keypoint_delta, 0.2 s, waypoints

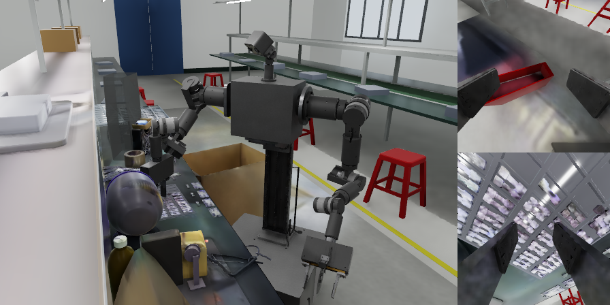R -286 683 1341, 0 100 0, 46 0 89, 42. L 296 830 962, -34 66 -67, -89 1 46, 86. Base. Head -43 49. Camera 730, 0 34 94, 100 0 0

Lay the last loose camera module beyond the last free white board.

R441499494489500515514499485 L500500500500500500500501500 E500500
